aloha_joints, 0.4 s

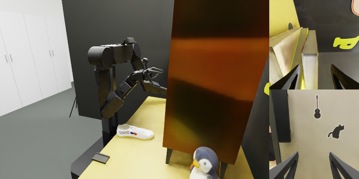R joints -1 -2 43 -134 30 -25 41, 454 -48 438, 97 8 21, 8 -100 0, 59. L joints 16 -21 33 44 98 -22 -65, 586 452 112, 91 -42 0, 0 -1 100, 59. Torso joints 40. Base. Camera 713 -917 653, -43 84 -34, 89 45 0
[0.276, -0.364, 0.573, 0.763, 1.715, -0.381, -1.141, 0.59, -0.023, -0.037, 0.753, -2.331, 0.530, -0.438, 0.709, 0.59, 0.040, 0.000, 0.000, 0.000]

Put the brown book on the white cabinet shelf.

[0.279, -0.359, 0.572, 0.754, 1.709, -0.385, -1.138, 0.60, -0.023, -0.037, 0.753, -2.331, 0.530, -0.438, 0.709, 0.60, 0.040, 0.000, 0.000, 0.000]
